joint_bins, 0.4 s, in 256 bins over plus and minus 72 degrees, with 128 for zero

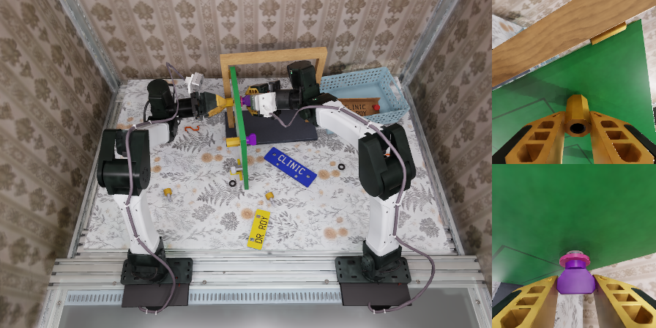R joints 25 115 89 0 -44 -74, 453 33 223, 28 90 -33, 64 8 77, 33. L joints -5 114 68 45 78 -64, 439 113 225, 14 -99 0, -40 -6 91, 24. Camera -181 22 950, 49 3 -87, 0 -100 -3

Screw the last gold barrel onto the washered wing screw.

128 128 128 128 128 128 0 128 128 127 130 128 63 1
